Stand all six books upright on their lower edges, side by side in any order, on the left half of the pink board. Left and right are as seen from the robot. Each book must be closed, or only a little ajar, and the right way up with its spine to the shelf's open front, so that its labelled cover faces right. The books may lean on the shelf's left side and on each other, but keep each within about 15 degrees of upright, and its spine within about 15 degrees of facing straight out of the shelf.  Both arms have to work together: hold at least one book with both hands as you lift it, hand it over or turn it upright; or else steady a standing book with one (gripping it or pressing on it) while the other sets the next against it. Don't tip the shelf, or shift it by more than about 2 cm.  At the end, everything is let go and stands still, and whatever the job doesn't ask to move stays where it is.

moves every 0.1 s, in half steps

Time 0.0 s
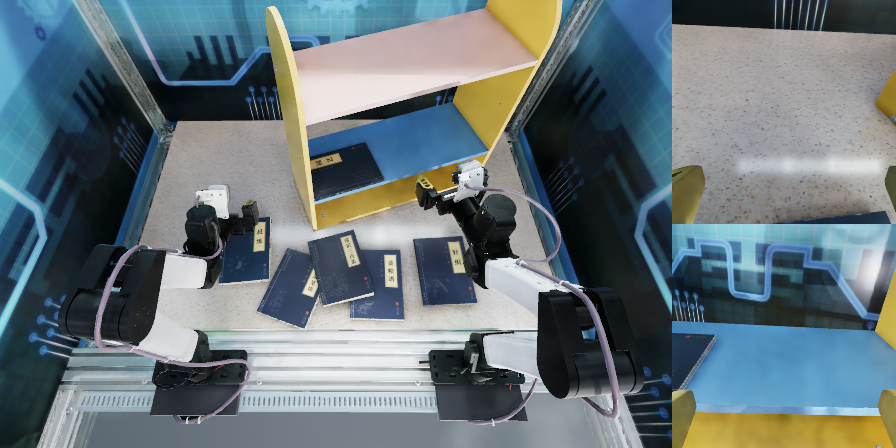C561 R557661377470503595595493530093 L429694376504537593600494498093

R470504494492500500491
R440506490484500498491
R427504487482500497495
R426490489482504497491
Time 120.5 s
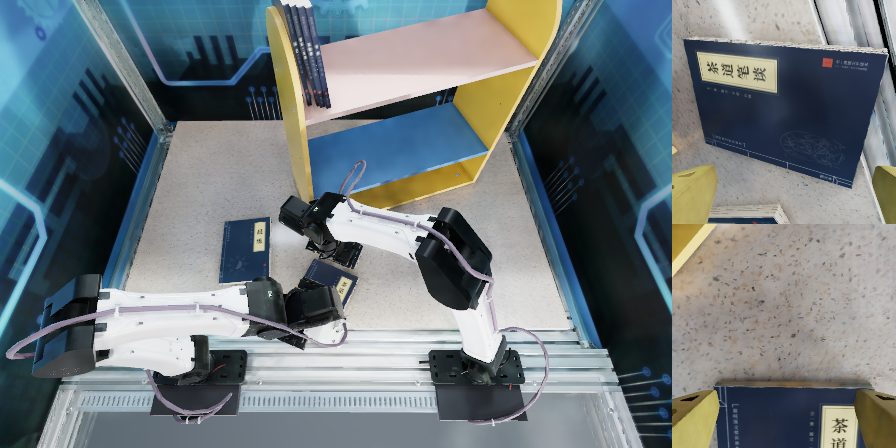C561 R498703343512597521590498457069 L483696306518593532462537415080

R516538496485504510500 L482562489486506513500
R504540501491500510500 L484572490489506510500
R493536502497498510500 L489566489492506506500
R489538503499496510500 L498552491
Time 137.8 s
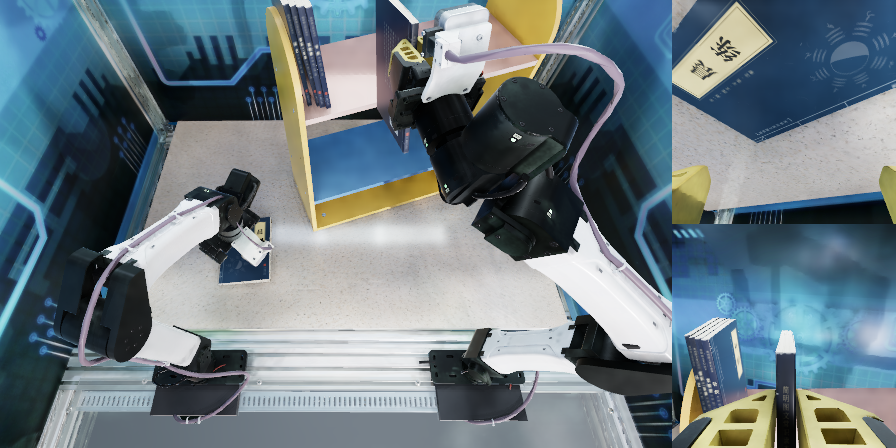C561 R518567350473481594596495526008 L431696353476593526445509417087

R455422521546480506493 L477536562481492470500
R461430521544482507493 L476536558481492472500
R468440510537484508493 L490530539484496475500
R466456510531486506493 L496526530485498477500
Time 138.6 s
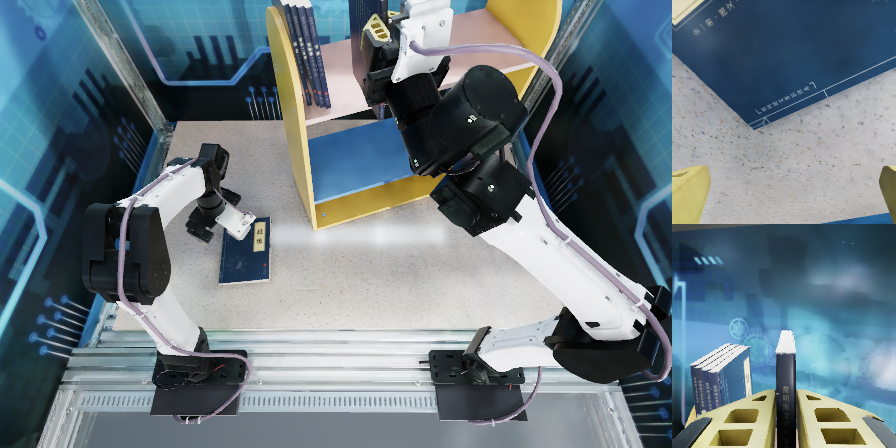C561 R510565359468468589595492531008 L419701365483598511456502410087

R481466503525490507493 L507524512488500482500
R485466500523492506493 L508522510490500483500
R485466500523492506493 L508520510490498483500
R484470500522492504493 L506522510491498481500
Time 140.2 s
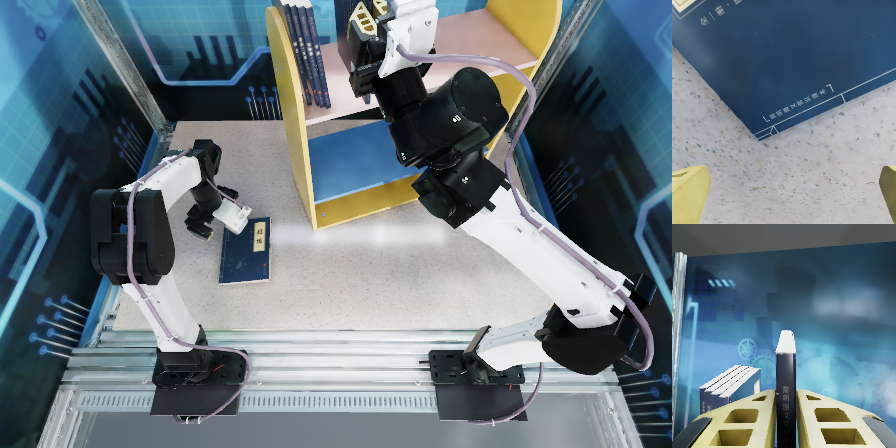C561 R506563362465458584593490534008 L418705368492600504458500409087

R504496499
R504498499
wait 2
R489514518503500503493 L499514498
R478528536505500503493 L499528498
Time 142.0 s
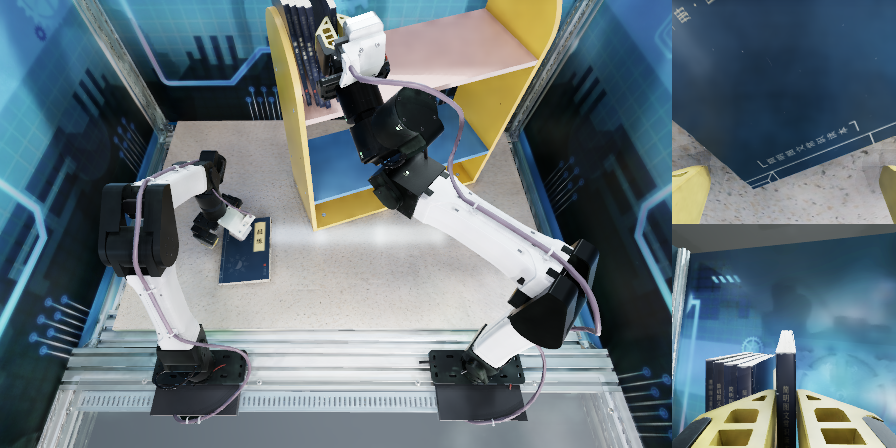C561 R495573372466452581594490534008 L418715368493600503458500409087

R477524500 L499510496
R482524499499502496493 L498506499
R485520502
R487518503
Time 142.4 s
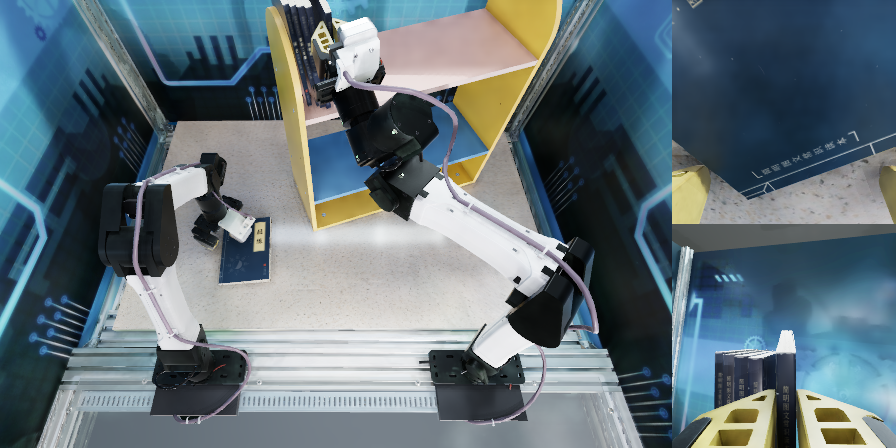C561 R494574372465452580593489534008 L418716368493600504458500409087

R487516501
R489516501
R489516501
R489516503
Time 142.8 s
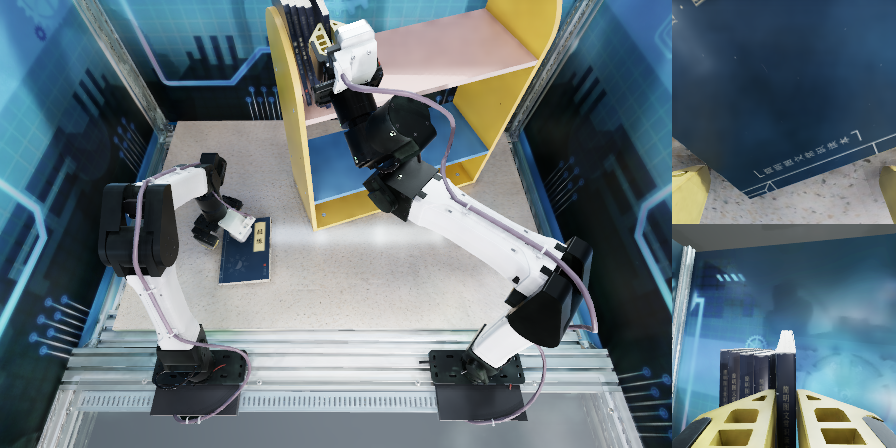C561 R493575371465452580593488534008 L418716368493600504458500409087

R493512504
R499506504
hold
hold
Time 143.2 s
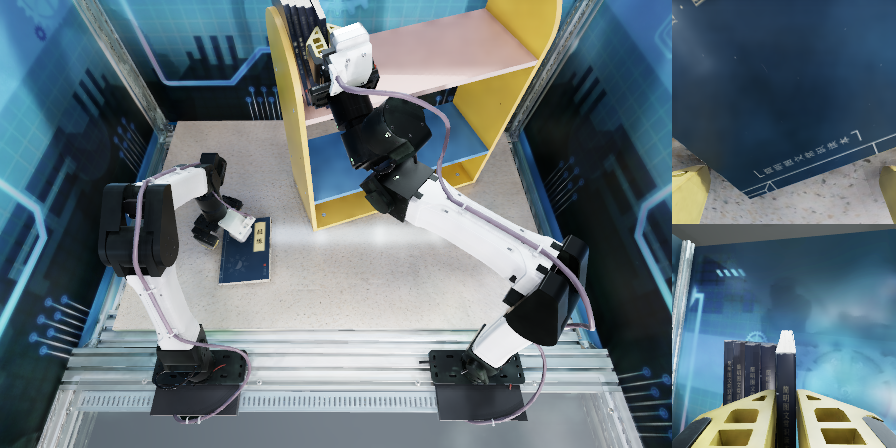C561 R492576372465453581593488533008 L418716368493600504458500409087

hold
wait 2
R501500498500498500517 L511498489
R501500498500498500517 L525494478
R504500493500500500532 L538494467498498493500
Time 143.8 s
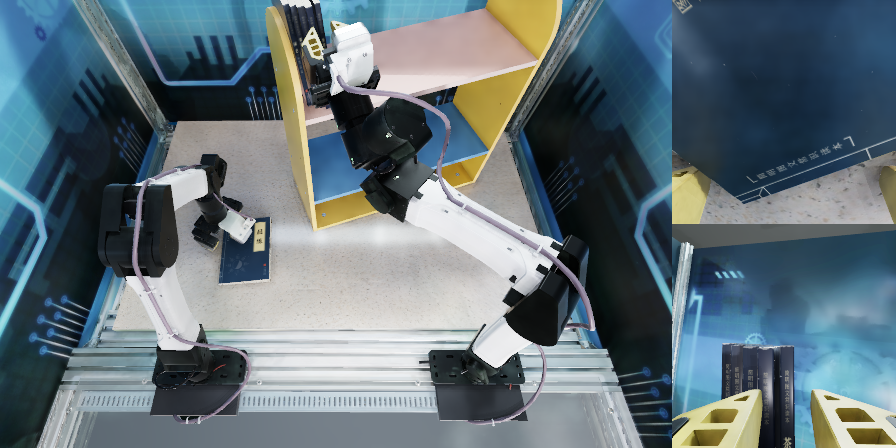C561 R493576372465452581594488533028 L419717366492600503458500409088

R503504488498500499519 L547490457495494486500
R510502470498500499526 L555490450493492481500
R522496448500500500517 L562490444490490477500
R532502428494500500511 L568490439492488477500
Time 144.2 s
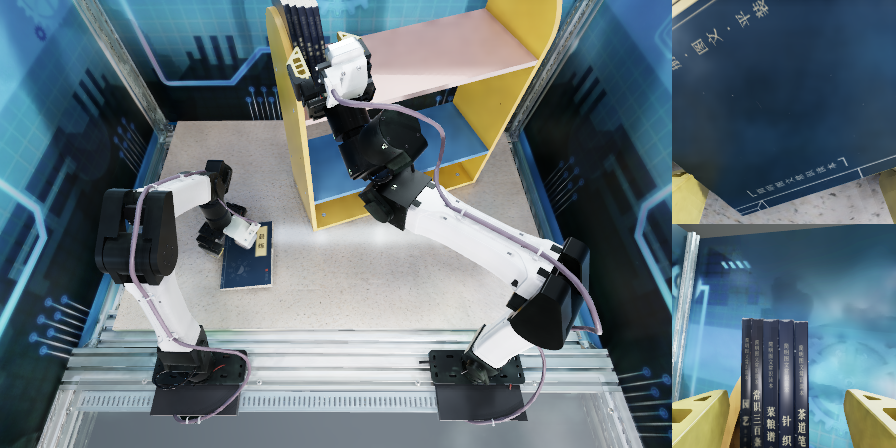C561 R491580368463455581593486535058 L423717361495600502461500408088

R541504416489502501500 L571490436493488480500
R537502431489502501500 L560490446494490484500
R534530459478504496500 L562490452495488486500
R529562485468504489500 L565490451497486489500
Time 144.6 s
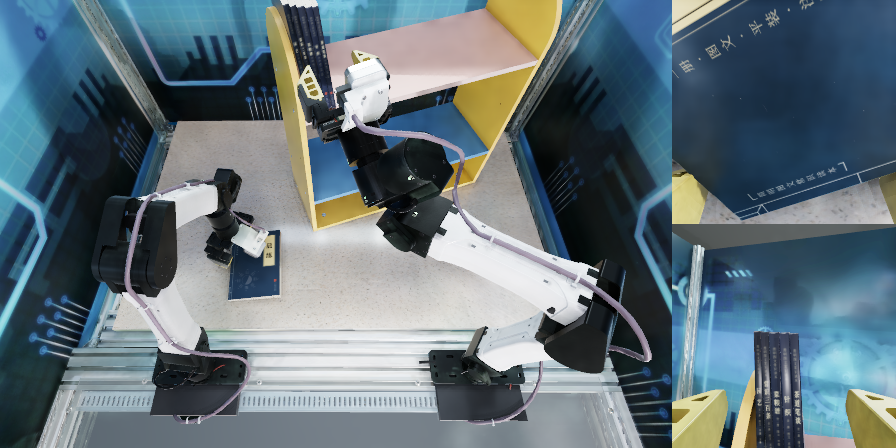C561 R496580357464457583593491536060 L430717354498600500465499406088

R518592501457502484500 L573490445497484489500
R511600505450500485500 L575490443499484489500
R507600506450498487500 L574490447499482487500
R505602503448496486500 L572490449499480487500
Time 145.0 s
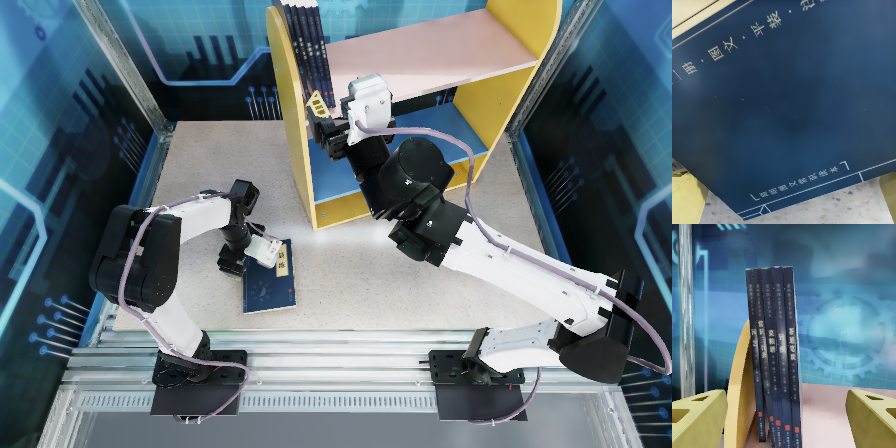C561 R498591357463475589593493537060 L439717346498600499469499405088

R502600501448494486500 L573490453501480488500
R501598496447494488500 L574490454501480488500
R498588491449494489505 L576490456501480488500
R498574485451494491505 L575490460501480488500
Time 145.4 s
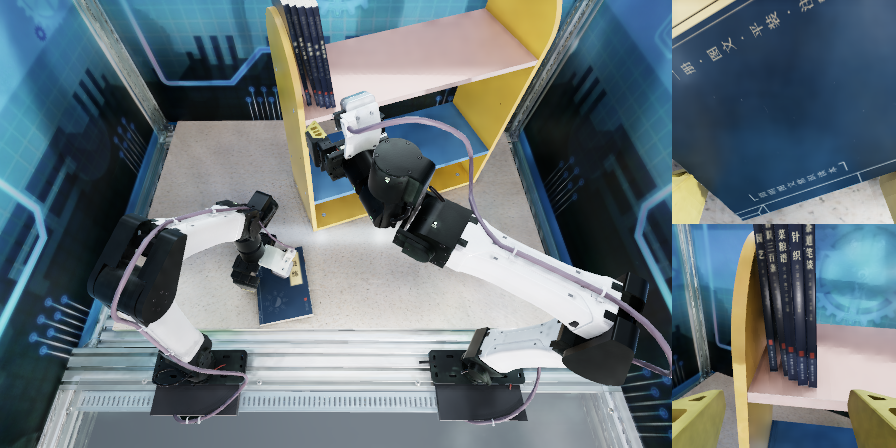C561 R496605358459499591591495541063 L448717339498600499475499403088

R493562480452494493500 L557478474501484488500
R487562478452492493500 L537466485501488488500
R471578476447490490500 L523438483501490488500
R460594473442488487500 L519414474499492489500
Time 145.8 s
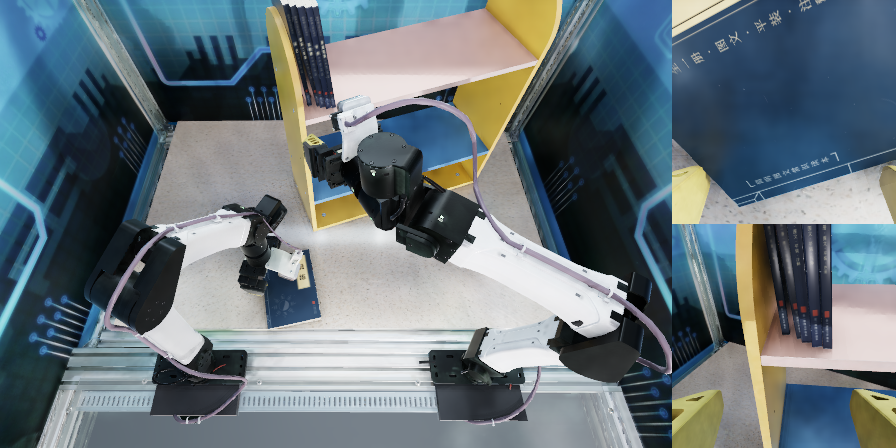C561 R494611355457517589590502543064 L451714336499600500480500402088

R449604468438486484500 L540420457508484492500
R450608464438486484500 L562438444517474492500
R467584468452490487500 L555464448514474495500
R471582469454492488500 L541482447515464500500
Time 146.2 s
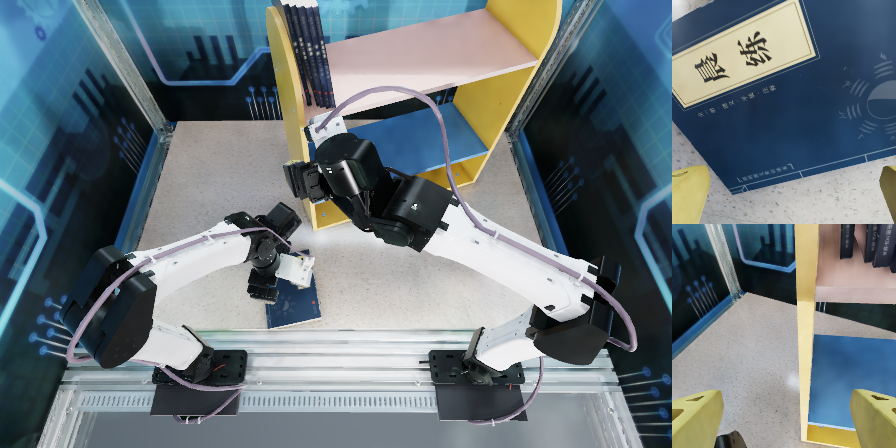C561 R486623352453538580587507548064 L460705329504600507482507402088

R469580469454494486500 L535488453520458501500
R468570473457494489500 L534486459522460502500
R466582472459494485505 L543480464525460498494
R468590473457496482505 L540478473528456497494
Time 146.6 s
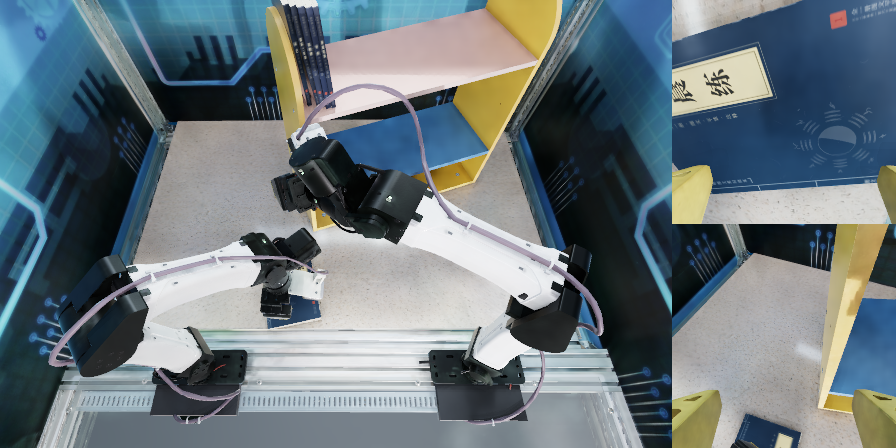C561 R479634350454555569586511549067 L466705320498599515497515401084

R465588474459498483500 L541478472530456498500
R465592476459498483500 L542480468528458497500
R471596478461500481500 L537480469528458497500
R474596481463502482500 L537482470527458499500
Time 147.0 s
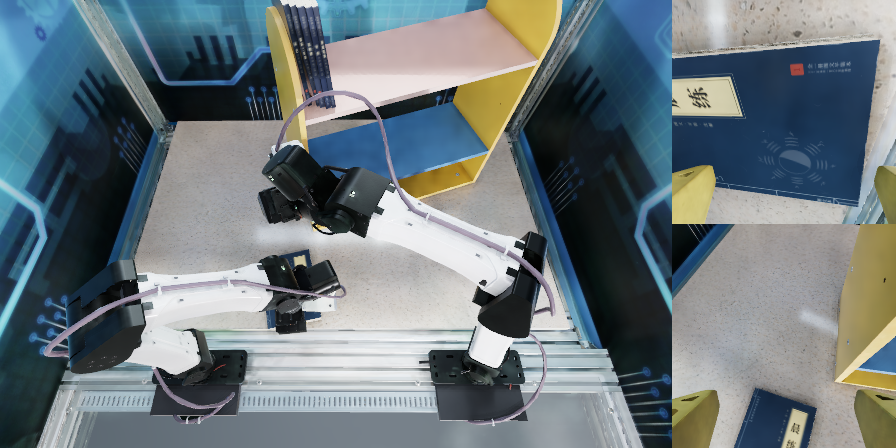C561 R472647349457568559587512549068 L472705312494597525510526404083

R484574483471502484500 L531480483521464497500
R483574485473504485500 L530484479520468495500
R483574487473506485500 L526490472520470495500
R478584490472508482500 L529494460519474497500
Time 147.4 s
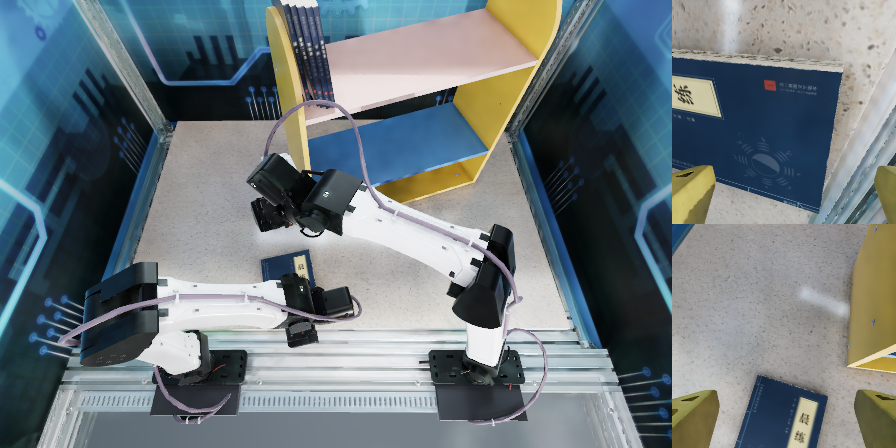C561 R467658349462576552588512547068 L475706306490594531521533408083

R487578488476506483500 L527492468518478496500
R490582489476508481500 L520486489514482495500
R492582490476508481500 L511482505512486495500
R486588496476510481500 L508482508509490496500
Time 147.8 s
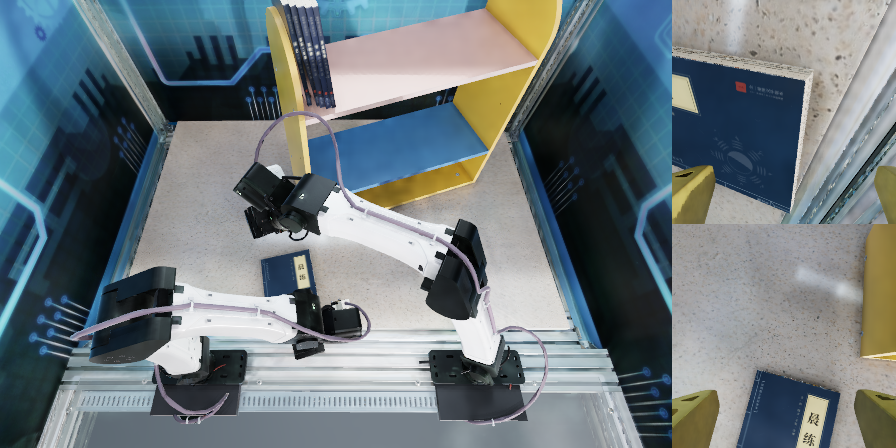C561 R462669350467582547589511544068 L477706303488593534526536411082

R494578492478510482500 L509482506507494496500
R503584495478510480500 L509482506507496498500
R511584499478512480500 L511484507507496498500
R512588503478512480500 L509486505505498497500
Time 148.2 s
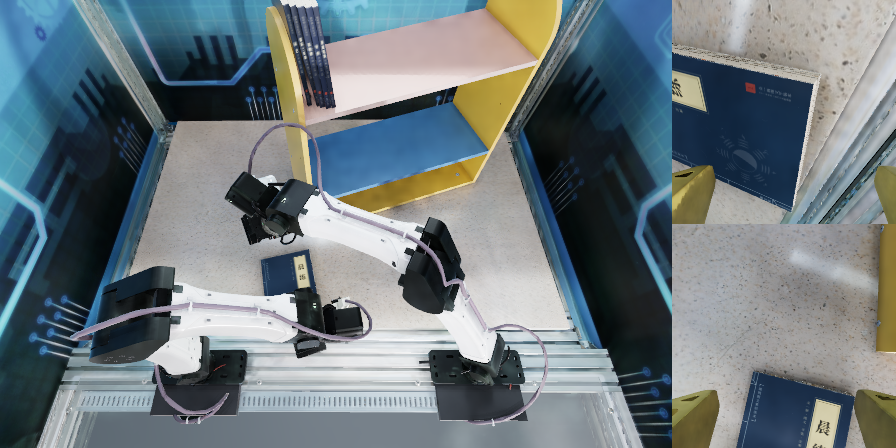C561 R459680351473587542591508540068 L478705304488593536529537412082

R518578503480512480500 L506492502
R522572502480512480500
R524558504482512483500
R523552506484512483500
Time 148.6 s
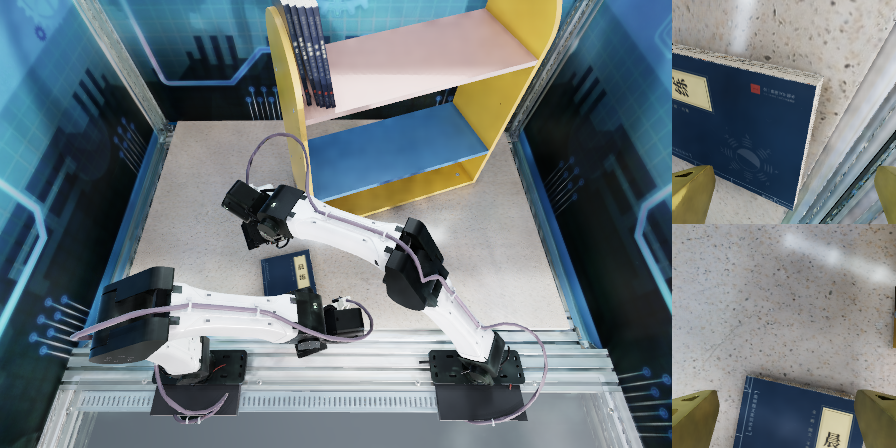C561 R457689352478590539592506538068 L478704304488592537529538412082

R528550505486512484500
R529550501486512484500
R529544499486510484500
R527538499486510484500
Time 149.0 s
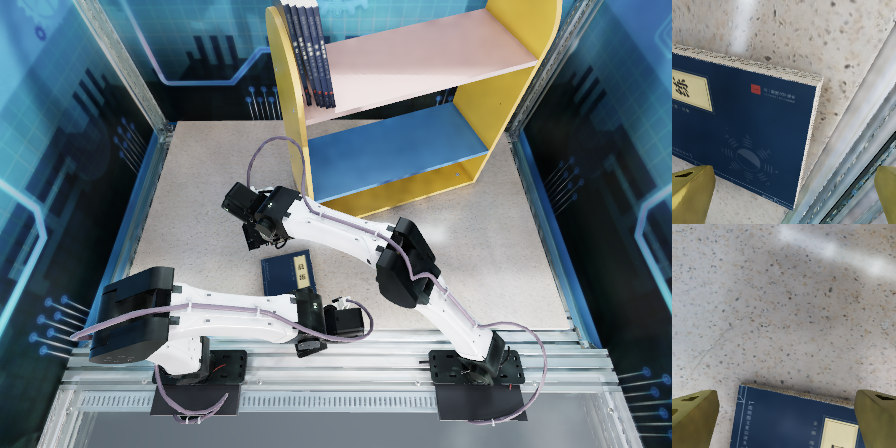C561 R457694353481591537593505536068 L478704304488592537529538412082

R529536499488510484500
R531538500486510484500
R533540499486510484500
R532536498487508486500
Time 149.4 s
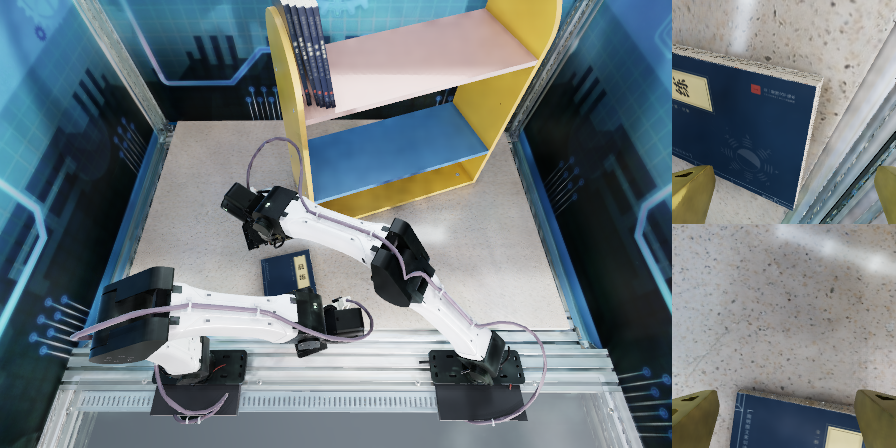C561 R457696354483592536594504534068 L478704304488592537529538412082

R533530494487508486500
R531524494489508487500
R531524492489508487500
R531524492489506487500
